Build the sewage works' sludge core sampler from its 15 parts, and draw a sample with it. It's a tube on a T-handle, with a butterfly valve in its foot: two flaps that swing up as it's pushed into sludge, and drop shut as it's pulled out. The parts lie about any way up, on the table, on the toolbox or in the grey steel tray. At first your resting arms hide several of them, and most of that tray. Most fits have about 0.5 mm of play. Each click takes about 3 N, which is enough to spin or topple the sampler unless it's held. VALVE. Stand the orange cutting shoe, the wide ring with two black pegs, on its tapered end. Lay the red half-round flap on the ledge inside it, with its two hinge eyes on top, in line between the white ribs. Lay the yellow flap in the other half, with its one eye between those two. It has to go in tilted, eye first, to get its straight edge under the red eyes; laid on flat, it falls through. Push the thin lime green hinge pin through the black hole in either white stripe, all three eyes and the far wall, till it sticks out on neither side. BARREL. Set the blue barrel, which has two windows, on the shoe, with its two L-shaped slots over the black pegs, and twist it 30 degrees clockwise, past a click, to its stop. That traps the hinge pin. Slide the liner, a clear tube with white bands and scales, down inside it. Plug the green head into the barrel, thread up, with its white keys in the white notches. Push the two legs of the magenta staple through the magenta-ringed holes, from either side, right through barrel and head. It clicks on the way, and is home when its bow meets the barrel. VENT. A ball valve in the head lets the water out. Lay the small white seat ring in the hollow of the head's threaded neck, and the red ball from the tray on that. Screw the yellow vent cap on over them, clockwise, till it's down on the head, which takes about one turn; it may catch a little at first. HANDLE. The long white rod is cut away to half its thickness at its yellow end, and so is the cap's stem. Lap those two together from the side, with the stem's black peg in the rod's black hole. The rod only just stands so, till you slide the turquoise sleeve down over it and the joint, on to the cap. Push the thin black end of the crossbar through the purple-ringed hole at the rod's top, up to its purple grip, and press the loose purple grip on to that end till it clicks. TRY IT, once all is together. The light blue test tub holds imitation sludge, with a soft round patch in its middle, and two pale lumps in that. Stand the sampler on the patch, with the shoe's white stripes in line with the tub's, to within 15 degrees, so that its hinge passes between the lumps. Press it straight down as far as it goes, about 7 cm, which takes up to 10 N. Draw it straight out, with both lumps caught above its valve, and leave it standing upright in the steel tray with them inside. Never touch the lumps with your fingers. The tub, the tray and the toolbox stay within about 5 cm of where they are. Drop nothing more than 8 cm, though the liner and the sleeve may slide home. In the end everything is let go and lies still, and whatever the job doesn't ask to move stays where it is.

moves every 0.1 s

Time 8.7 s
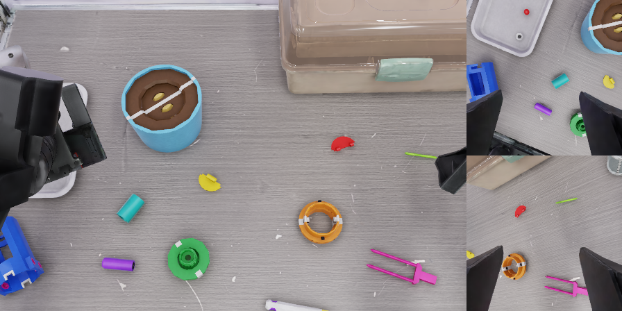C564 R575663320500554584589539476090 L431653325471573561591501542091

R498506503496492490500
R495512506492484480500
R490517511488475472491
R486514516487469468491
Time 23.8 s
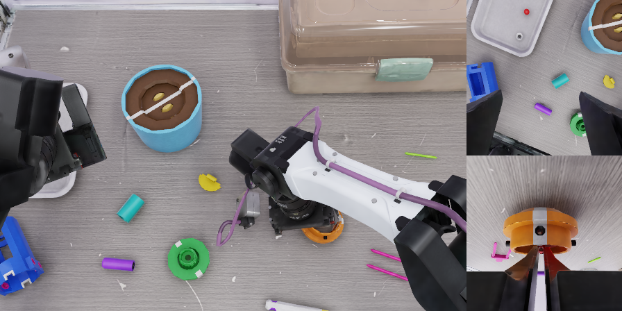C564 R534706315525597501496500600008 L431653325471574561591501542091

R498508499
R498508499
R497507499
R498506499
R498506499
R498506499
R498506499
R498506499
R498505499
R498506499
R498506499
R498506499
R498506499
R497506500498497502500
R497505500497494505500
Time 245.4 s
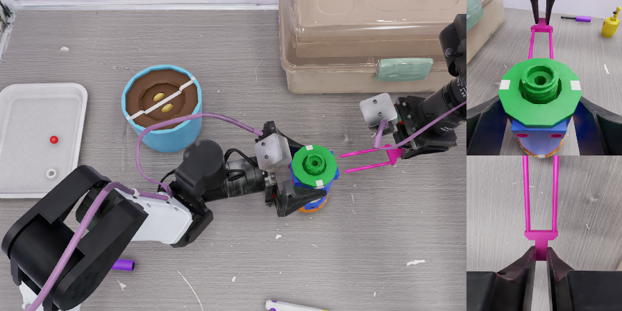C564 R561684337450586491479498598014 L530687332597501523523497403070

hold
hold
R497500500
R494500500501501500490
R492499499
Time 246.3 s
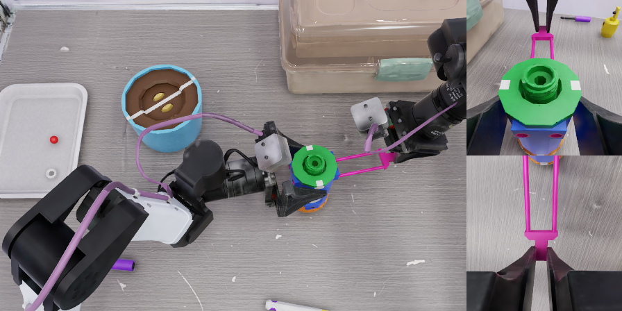C564 R559686336450586489479500598014 L530687332597501522522497403070

R500492501
R500491501
R500491501
R500491501
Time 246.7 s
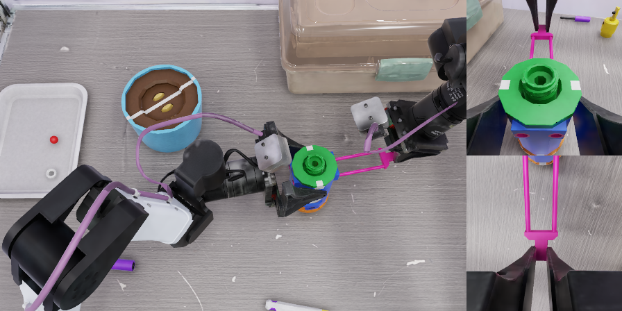C564 R559685336450586490479499598014 L530687332598501522522497402070

R500493501
R500497501
hold
hold
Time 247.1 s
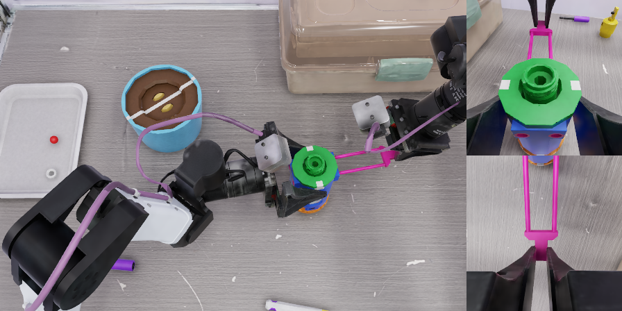C564 R559684336450586492480498598014 L530687332598501522522497402070

hold
R498501500499500501490
R497501500
R495501500
R494501499
R491501498
R489501498499499502490
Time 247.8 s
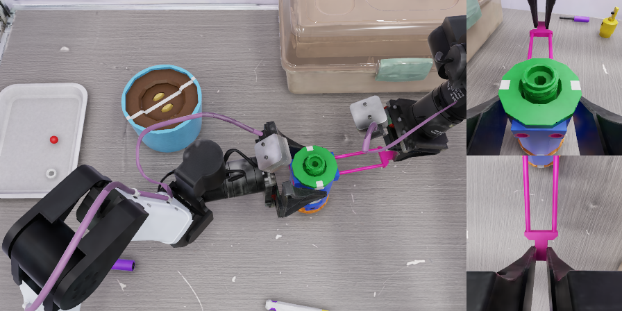C564 R558684335450586491480498598013 L530687332598501522522497402070

R491501498
R493501498
R494501498
R494501498
R494501498
R494501498
R495501498
R495501499
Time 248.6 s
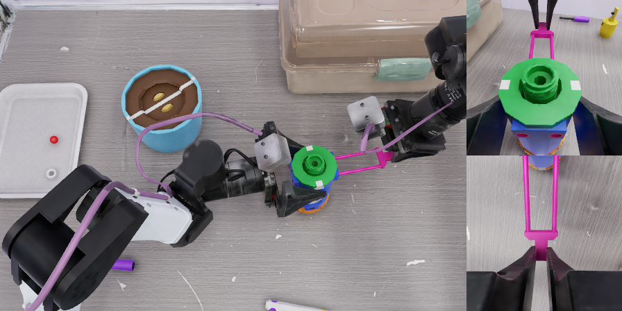C564 R557684335450586491480499598014 L530687332598501522522497402070

R495501499
R495501499
R496501499
R496501499
R496501499
R497501499
hold
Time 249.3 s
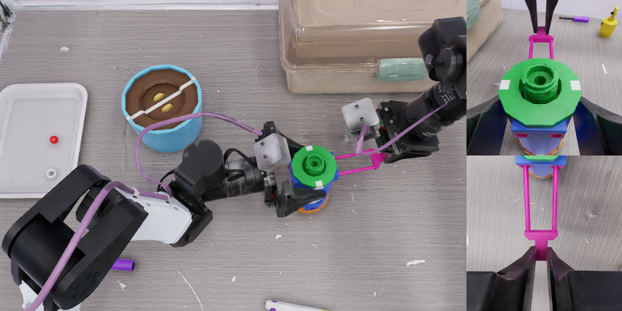C564 R554684335448585490478498598014 L530687332598501521521497402070

R505500501
R505500501
R501499501
R497499501500503499490
R493499500
R489500499
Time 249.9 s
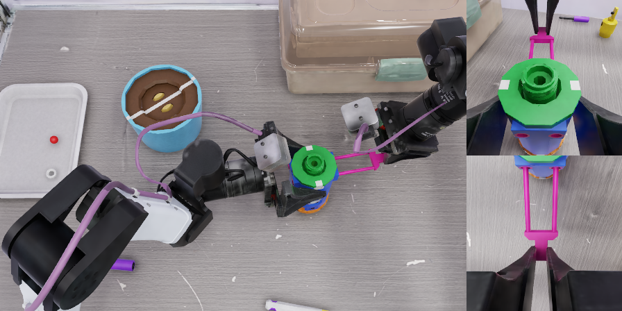C564 R554684334448585490480500598014 L530687332598501521521497402070

R486499498
R486499498
R487498498
R487498498
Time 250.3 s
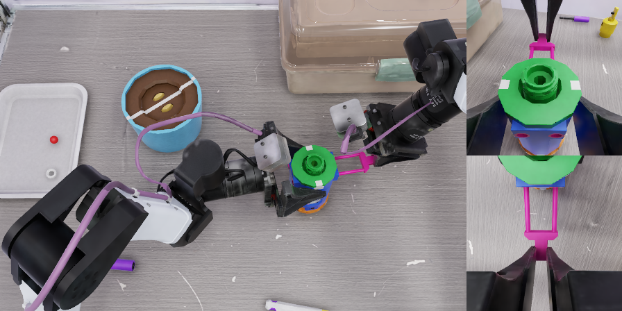C564 R550685334448585489480500598014 L530687332598501522522497402070

R486498498
R486498498
R486498498
R487498498
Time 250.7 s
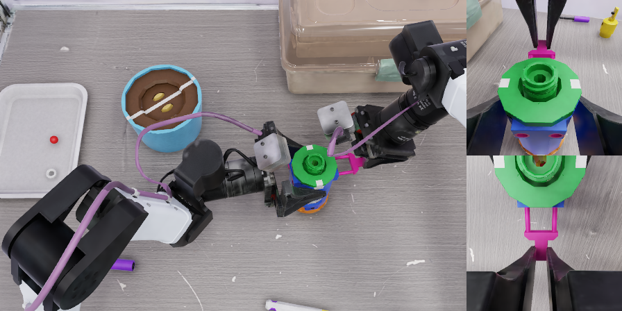C564 R545685333447584489480500598014 L530687332598501522522497402070

R487498498
R487498497
R487498497
R487498497
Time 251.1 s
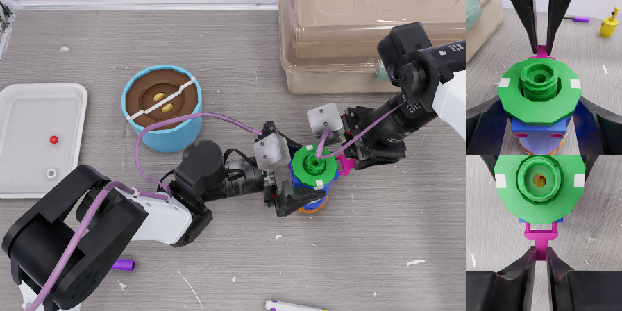C564 R542685332448585490481500598013 L529687332598501522522497402070

R488498497
R487499496501499499490
R488499497
R489499497
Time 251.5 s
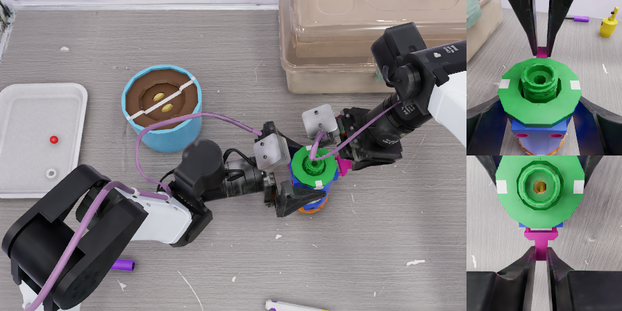C564 R541685332449586490481500598013 L529687332598501521521497402070

R491499498
R491499498
R491499498
R491499498
R492499498
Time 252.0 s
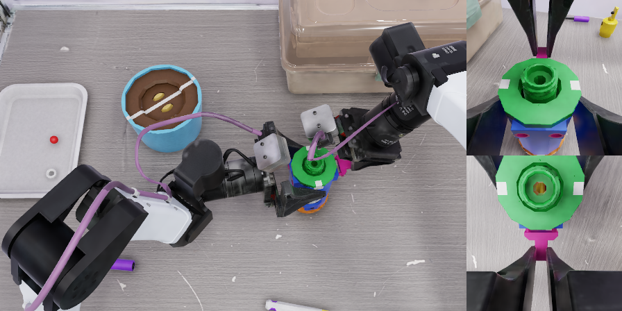C564 R541684332450586491481500598013 L529687332598501521521497402070

R493499498
R494499498
R494499498
R494499498
R494499498
R494499499
R494499499
R495499499
R495499499
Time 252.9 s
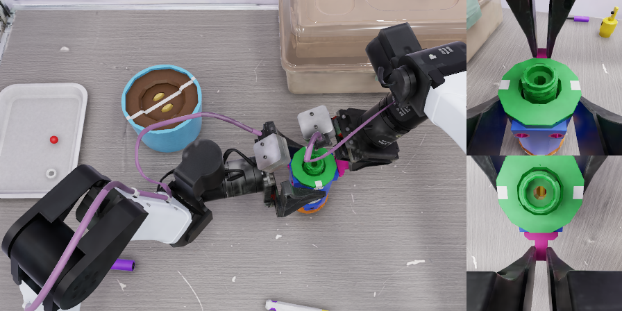C564 R540684332450586491480499598013 L529687332598501521521497402070

R496499499
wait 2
R498499499
R497499499
R497499499
R497499499
R497499499
R497499499
R497499499
R497499499
R497500499
R497500499
R497499499
R498500499
R498500499
R498500499
R498500499
R498500499
R498500499
R499500500 L500500501500500500521
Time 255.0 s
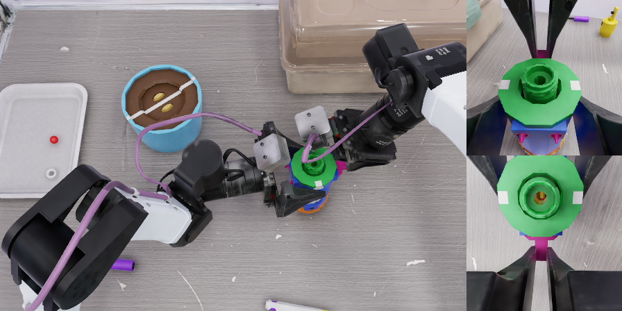C564 R539684332450586491480499598014 L529687332598501521521497402071

R500500500501500501490 L500500501500500500521
R501501500501500500514 L500500500500500500518
R508500505502502498513 L501500498
R514499508503503496511 L501500497
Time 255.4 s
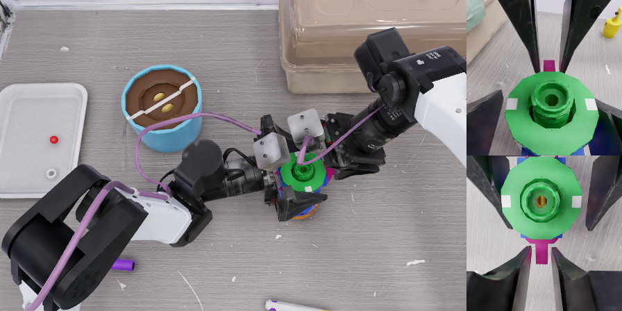C564 R533684329443581487478500598025 L529687333597501523523497403090

R520502510504503492500 L501500497
R523503511505503490500 L501500497
R524503511505503490500 L501500498
R524504511505503490500 L501500498
